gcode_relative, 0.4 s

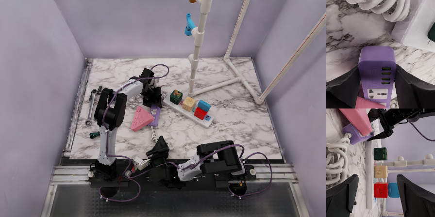R 129 62 109, 94 32 -9, 14 -13 98, 63. L 381 81 27, 14 -41 -90, -16 -91 39, 51. Camera -168 44 968, 49 0 -87, -1 -100 0

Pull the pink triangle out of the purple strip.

T1 G91 G1 X10.6 Y21.4 Z-32.5 A2.8 B1.4 C-1.9 S63.7
T2 G91 G1 X0.0 Y10.8 Z0.9 A15.0 B-0.4 C9.7 S10.0
